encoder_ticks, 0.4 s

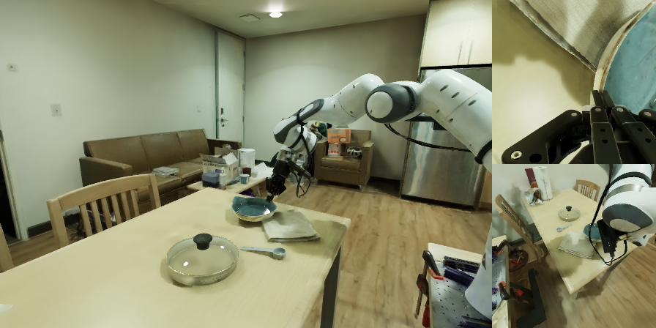R joints -17 50 -7 -76 41 116 -27, 713 -170 59, 15 49 -86, 23 83 51, 4. Camera 232 762 461, 53 -82 -23, -84 -55 1
1850,2622,1969,1185,2515,3372,1738,4

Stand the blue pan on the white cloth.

1817,2496,1971,1011,2478,3309,1574,0
